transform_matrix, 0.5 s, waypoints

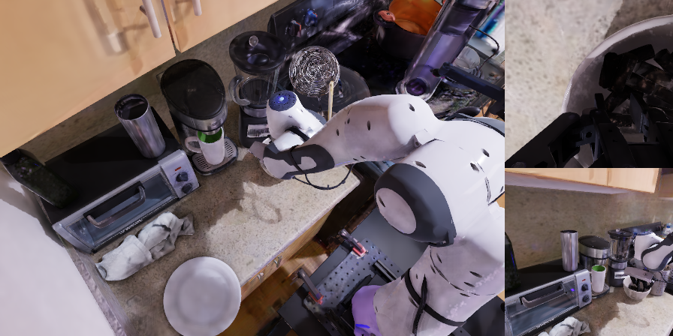R 487 -138 51, -9 -12 -99, 100 1 -9, 30. Camera 202 303 1006, 33 -32 -89, -70 -72 0
matrix: -0.025 0.996 -0.087 0.487 0.993 0.014 -0.119 -0.138 -0.117 -0.090 -0.989 0.051; gripper: 0.030

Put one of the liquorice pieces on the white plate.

matrix: -0.023 0.997 -0.068 0.490 0.993 0.014 -0.119 -0.144 -0.118 -0.071 -0.991 0.031
